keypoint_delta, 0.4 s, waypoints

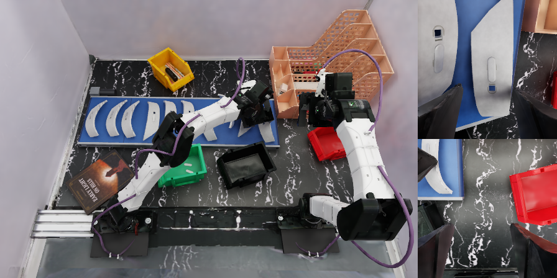R 335 730 476, 2 81 59, 100 -2 0, 65. L 207 870 564, 36 80 47, 89 -44 6, 58. Camera 946, 1 87 49, 100 -1 0

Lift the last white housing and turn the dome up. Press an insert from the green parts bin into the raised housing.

R500500500495500500504500500 L448432477515504463533488509
